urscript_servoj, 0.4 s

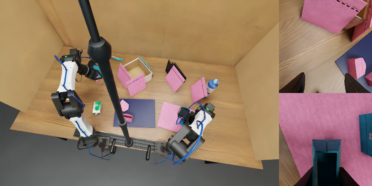R joints -41 72 42 -60 -12 -102, 162 -346 80, 14 15 -98, 87 -50 5, 29. L joints 14 105 100 -75 34 40, 389 251 219, 27 -50 -82, -52 -79 31, 47. Camera -126 -47 1003, 46 2 -89, 8 -100 1
servoj([-0.7084, 1.2651, 0.7383, -1.0521, -0.2092, -1.7753]) # right
rq_move(178) # right
servoj([0.2526, 1.8340, 1.7481, -1.3087, 0.5897, 0.6948]) # left
rq_move(130) # left

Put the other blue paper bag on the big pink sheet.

servoj([-0.7357, 1.3273, 0.6604, -0.9541, -0.2139, -1.7722]) # right
rq_move(205) # right
rq_move(132) # left
